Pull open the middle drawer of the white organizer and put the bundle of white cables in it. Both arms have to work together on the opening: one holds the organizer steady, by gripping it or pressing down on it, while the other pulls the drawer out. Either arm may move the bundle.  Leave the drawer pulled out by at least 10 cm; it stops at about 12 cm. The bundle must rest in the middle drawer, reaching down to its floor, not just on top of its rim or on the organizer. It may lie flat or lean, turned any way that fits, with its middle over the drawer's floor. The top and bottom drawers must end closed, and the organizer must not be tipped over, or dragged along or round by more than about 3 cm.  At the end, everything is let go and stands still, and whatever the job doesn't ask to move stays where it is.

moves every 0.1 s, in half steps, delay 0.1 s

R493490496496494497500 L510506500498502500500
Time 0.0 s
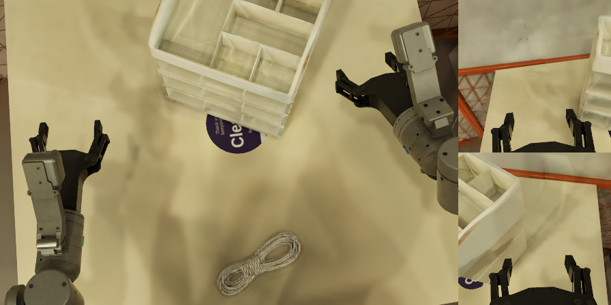C576 R548706337471558576593499536072e601697221 L439708311493525597600500507072e456699168

R485480495495490497500 L522512502498504500500
R467452491491478492492 L546528505494512501495
R455434483486466487492e626402634 L566540505492516500495
R445422479482454478486e640350673 L584548507489520502491
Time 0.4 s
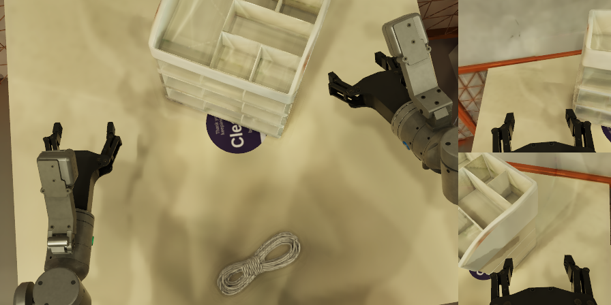C576 R542700334464563568588500547066e609689233 L447713311499529596600501500069e456700169

R434418472477446473490e622300692 L594554509487522502493
R423430466476442469486e580282690 L596556509487522502490
R423442466476444467491e536276673 L596556507487522502493
R434460474479454471489e499308635 L598556508488524500490
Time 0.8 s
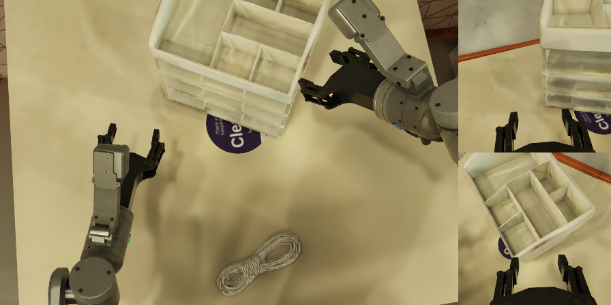C576 R525691327452576545568499573050e621665259 L465724313513537592599502485058e455701172

R435472477480460476494e474332609 L598556510490524500493
R457480489487472481495e473380574 L588552508489520502492
R476484499494484489500e477426542 L580546506490518500495
R491492504499494496500 L558530506494514501495
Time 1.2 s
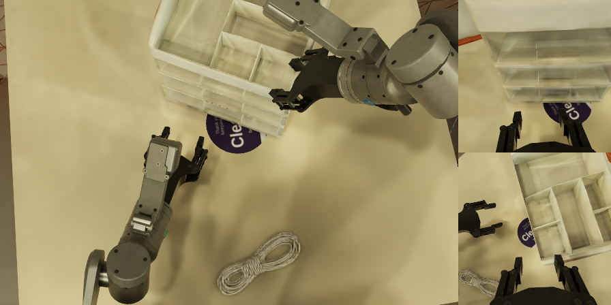C576 R516687323454584527552500586043e620644274 L483734314526544586596500471049e455702177

L536520505496508501500
Re504482501 L518510502
Re504482501 L508504500
R504498501
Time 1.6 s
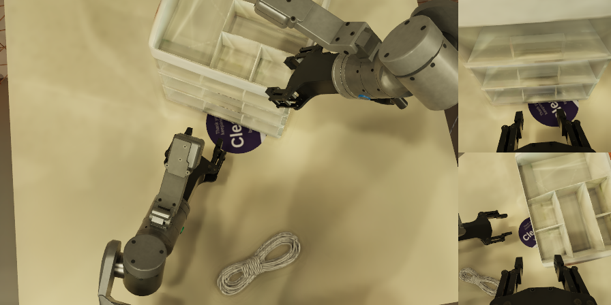C576 R515687323454585527551500586043e619640275 L487736315529545584595500468047e455703180

hold
hold
hold
hold
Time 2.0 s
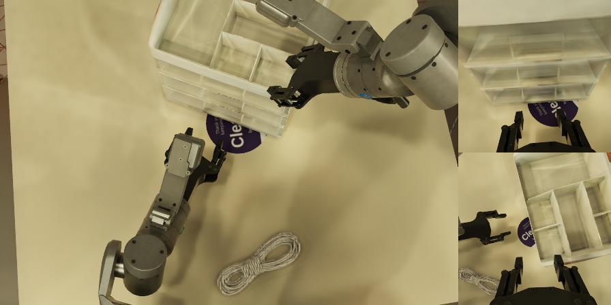C576 R516687323454585527551500586043e619640275 L487737315529545584595500468047e455703180

hold
hold
hold
R497514504500496500495 L504502511496502501500
R493526505500490500495 L508506522491502502500
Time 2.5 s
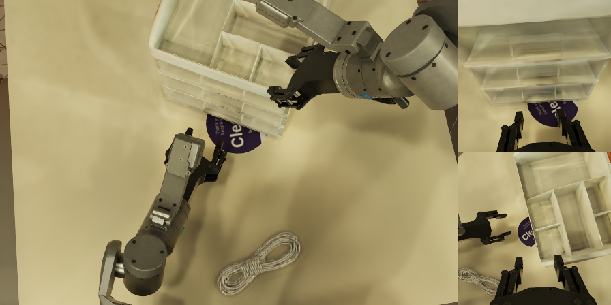C576 R515687324454584527550500587042e619639276 L488737315529547583594500467047e456703182

R488548508498482498489 L514506540485502505500
R486558509498478500491e487484512 L519508547480502508500
R490548508498484500494e492474511 L516500542487502505500
R496536511501490496494 L515500538489500504500
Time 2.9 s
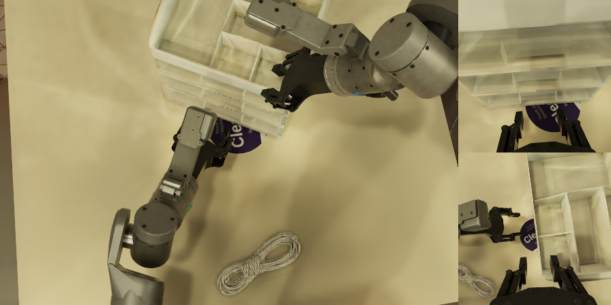C576 R513697325451585520538501592031e617639277 L491739322528557577594500466047e457704193

R492530509502492498495 L512506531489500504500
R491530504500494500500 L512500531491500504500e490494551
R495524503498496500500 L505502524493500503500e483494542
R495520503e493488507 L500500518
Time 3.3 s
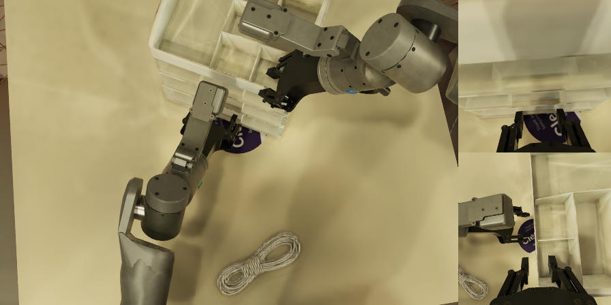C576 R511702326450585518534500594027e616637278 L493740328527563573594499466047e458704202

R495518503e493486507 L502500513
R497516505 L504500511
R497514504 L504500511
R497512504 L500500510e487496516
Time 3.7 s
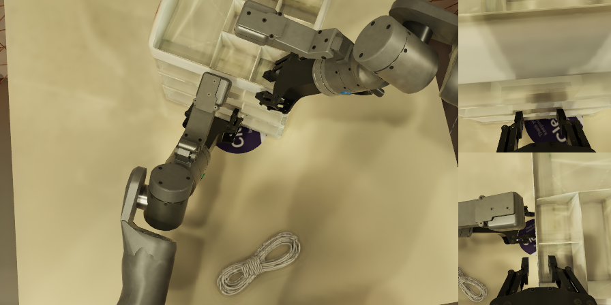C576 R510705326450585517534501594027e614636279 L494741330527564572594499466047e457703205

R498512502 L500498510e484494517
R498510502 L498500510
R500506502500500500473e497490504 L500500508500500502526
R502504502502500500473e498490502 L499500504500500502526
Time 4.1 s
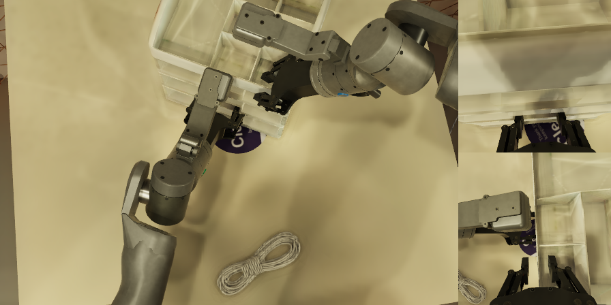C576 R510707326450585517534501594016e614637280 L494740331526564572594500466054e455703207

R501500504502500498485 L500500500500500500518
L500500500500500500515
L500500500500500500515
L500500500500500500515
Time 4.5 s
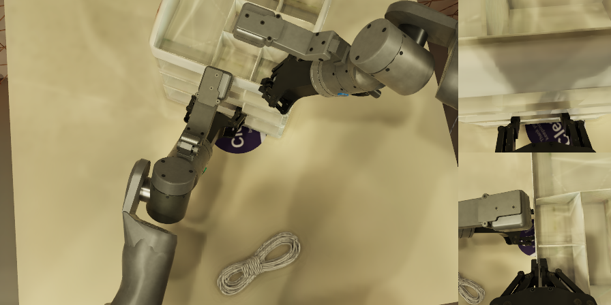C576 R510707327450585518534500594003e614636280 L494741332526564572594500466057e455703207

L500500500500500500515
L500500500500500500515
L500500500500500500515
L500500500500500500515
L498500491500500500515
L493500482500500500515
L488500461500500500515
L481500445500500500515
